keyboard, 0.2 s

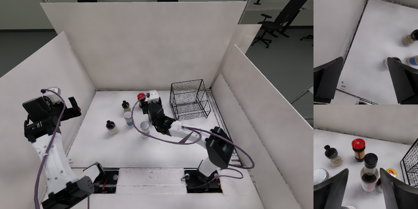R -47 592 496, -25 14 96, 97 -2 25, 64. L -469 514 379, -27 47 84, 95 0 30, 92. Camera 850, -1 77 63, 100 1 0

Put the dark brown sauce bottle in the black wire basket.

R> d2 f1 w3 i2 e3 x1
